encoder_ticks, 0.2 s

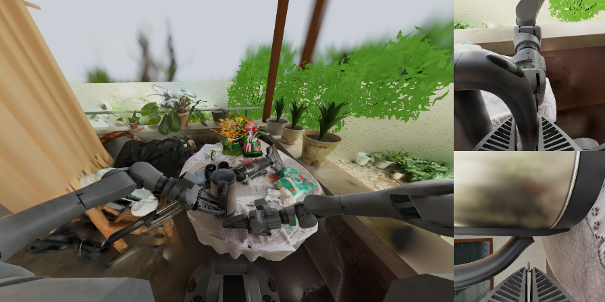R joints -11 -57 -111 -90 124 -29 39, 220 34 50, 3 97 -26, -1 -26 -97, 4. L joints 61 69 25 -114 -38 9 -63, 229 52 154, -5 -86 -50, -100 6 0, 25. Base. Camera -115 26 625, 87 0 -50, 0 -100 0
1928,1401,786,1027,3459,1723,2488,4,2740,2834,2338,753,1614,2149,1331,25,0,0,2048

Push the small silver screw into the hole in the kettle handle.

1928,1404,786,1028,3461,1723,2488,0,2740,2834,2338,753,1614,2149,1331,17,0,0,2048
